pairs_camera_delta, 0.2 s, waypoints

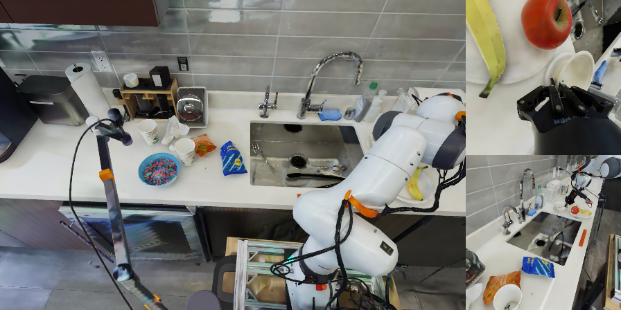R 778 -24 1196, -38 28 88, -63 -78 -2, 10. Camera 1131, 0 -62 -78

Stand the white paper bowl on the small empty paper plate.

position x=+0 y=-1 z=+2 rotation rx=+1.1 ry=+0.2 rz=+0.2 grip=+1
